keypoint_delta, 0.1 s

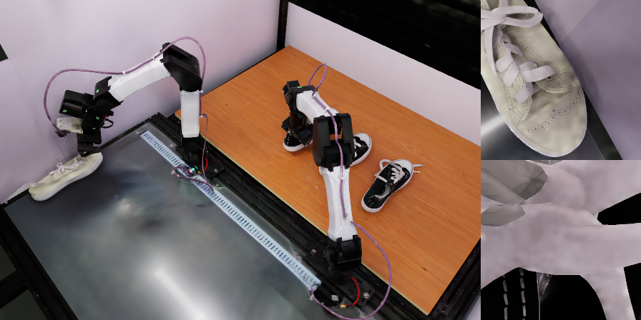R 214 976 923, 16 97 19, 66 4 -75, 64. L -518 899 835, -54 84 9, -24 -26 94, 88. Camera 1026, 0 76 64, 100 0 0

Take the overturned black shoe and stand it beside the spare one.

R507500501549498475496490531 L469509461461496439511481445
